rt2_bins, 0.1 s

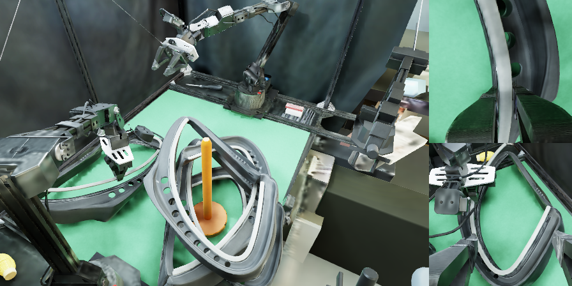R 183 -97 309, 27 91 -32, 94 -32 -12, 59. L 160 194 100, -2 13 -99, -91 41 7, 11. Camera -335 523 723, 34 -65 -68, -89 -47 1

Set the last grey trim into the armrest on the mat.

0 128 128 129 128 128 128 52 128 128 128 128 128 128 255
